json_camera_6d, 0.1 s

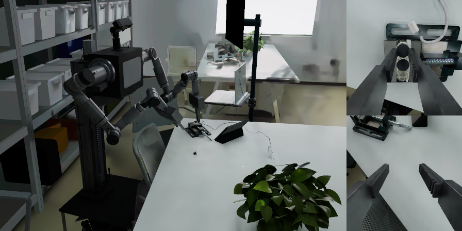R 36 63 1930, 48 58 66, 65 27 -71, 44. L 166 28 2258, 11 93 34, 33 29 -90, 17. Camera 870, 0 -94 -34
{"right": {"position": [0.036, 0.063, 1.930], "rotation": [0.591, -0.767, 0.249, 0.648, 0.267, -0.713], "gripper": 0.044}, "left": {"position": [0.166, 0.028, 2.258], "rotation": [0.937, -0.209, 0.279, 0.332, 0.293, -0.897], "gripper": 0.017}}

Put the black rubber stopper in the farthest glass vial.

{"right": {"position": [0.036, 0.063, 1.930], "rotation": [0.591, -0.767, 0.250, 0.648, 0.267, -0.713], "gripper": 0.044}, "left": {"position": [0.166, 0.028, 2.258], "rotation": [0.937, -0.209, 0.279, 0.332, 0.292, -0.897], "gripper": 0.032}}
